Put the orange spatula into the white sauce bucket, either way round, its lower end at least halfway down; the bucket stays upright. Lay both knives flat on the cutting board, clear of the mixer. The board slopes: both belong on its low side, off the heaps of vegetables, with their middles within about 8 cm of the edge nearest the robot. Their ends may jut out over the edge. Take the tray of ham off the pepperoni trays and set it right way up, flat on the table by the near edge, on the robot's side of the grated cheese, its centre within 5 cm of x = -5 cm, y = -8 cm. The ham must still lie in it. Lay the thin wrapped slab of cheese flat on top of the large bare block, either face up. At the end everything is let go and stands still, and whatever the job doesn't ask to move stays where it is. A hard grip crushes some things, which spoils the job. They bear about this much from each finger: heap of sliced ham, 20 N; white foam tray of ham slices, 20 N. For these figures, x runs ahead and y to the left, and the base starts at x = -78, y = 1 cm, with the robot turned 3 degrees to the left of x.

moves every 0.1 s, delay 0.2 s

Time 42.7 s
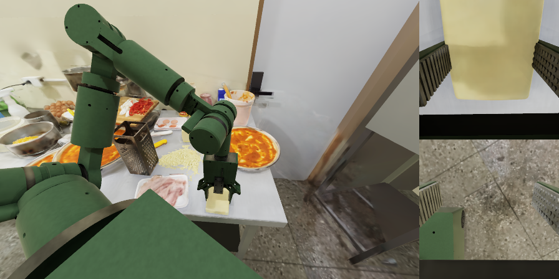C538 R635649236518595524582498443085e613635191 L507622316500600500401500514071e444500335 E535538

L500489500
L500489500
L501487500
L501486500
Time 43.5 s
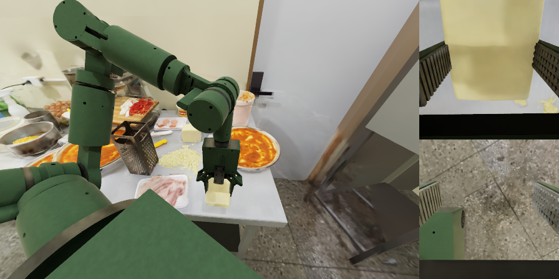C538 R635649236518595524582498443085e613635191 L507611316500600500401500514071e440499335 E535538

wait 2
L503498506500497499490e498501502
L510492522500488498490e495503507
L516485544499477497490e493507512
L517480566498468496490e490510517
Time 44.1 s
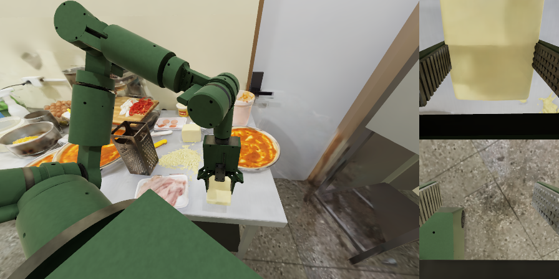C538 R635649236518595524582498443085e613635191 L511608323502600500400502500071e438501339 E535538

L509479586498460496490e488513521
L494482599499455497490e486516523
L476487606498452499490e486518523
L458494605497451501490e486519523
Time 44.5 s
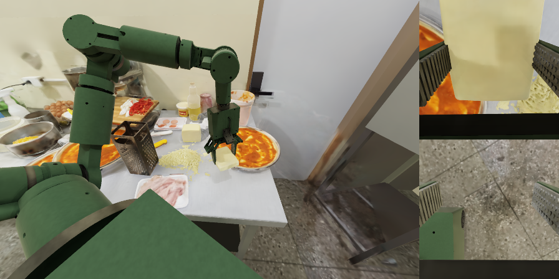C538 R635649236518595524582498443085e613635191 L513600357507600501415506447071e434506345 E535538

L444499595498452502490e485520521
L437503580498457503490e485518518
L438506562498464503490e488516514
L449506543499472503490e490512511
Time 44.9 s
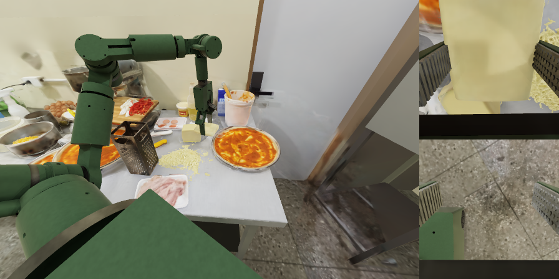C538 R635649236518595524582498443085e613635191 L490599400503600501473502404072e428513354 E535538

L469503523499484502490e495508506
L489502507499495501490e498503502
L498501501
hold
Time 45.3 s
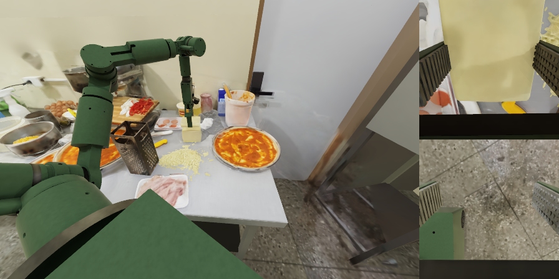C538 R635649236518595524582498443085e613635191 L475600412500600500500500400072e425517358 E535538

hold
hold
L501504500
L502509500501501499490
L501510500
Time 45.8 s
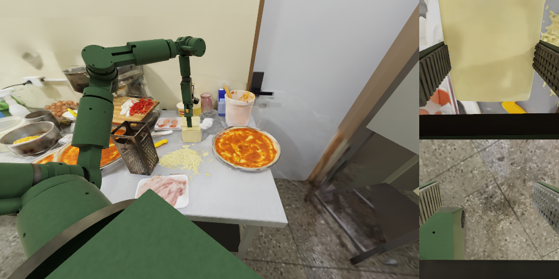C538 R635649236518595524582498443085e613635191 L476601412500600500500500400072e425518358 E535538

L501509500
L501506500500500500514
L499502500500500500514
L499500500500500500512
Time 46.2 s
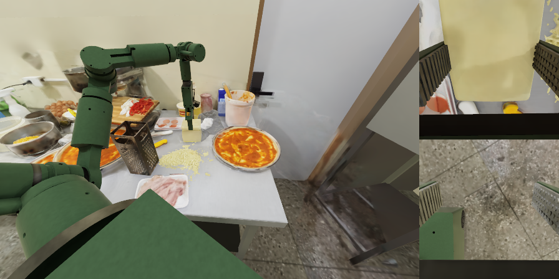C538 R635649236518595524582498443085e613635191 L476605412501600500499500400073e424518358 E535538

hold
hold
hold
hold
